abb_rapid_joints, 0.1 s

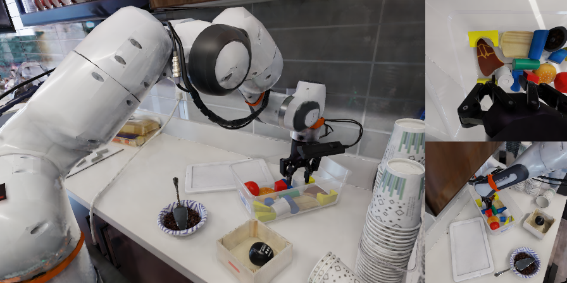R joints -15 50 8 -83 -5 131 -63, 708 -72 39, -2 3 -100, -84 54 4, 61. Camera -28 -399 556, 65 64 -41, 67 -74 -7
MoveAbsJ [-14.7,50.2,8.2,-83.2,-5.4,130.8,-62.8], vmax, fine, tool0;
g_MoveTo 61.4;

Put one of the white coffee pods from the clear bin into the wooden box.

MoveAbsJ [-13.7,49.7,7.2,-84.3,-6.8,133.2,-61.9], vmax, fine, tool0;
g_MoveTo 21.9;
